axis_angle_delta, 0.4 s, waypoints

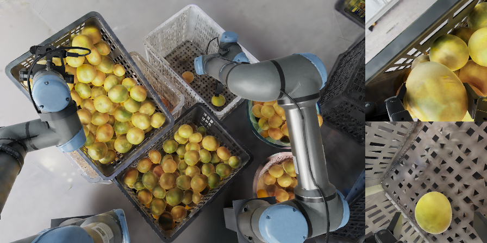R 634 -302 105, -42 9 -90, 88 -18 -43, 87. L 530 354 571, 60 37 -71, 7 -91 -41, 65. Camera 93 5 1332, 30 -9 -95, -10 -99 6

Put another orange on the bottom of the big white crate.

right position: 0.0 0.0 0.0; rotation: -0.16 0.99 0.00 0.1; gripper: 8.7
left position: -5.3 -15.9 -1.4; rotation: -0.12 0.27 -0.96 27.2; gripper: 2.4
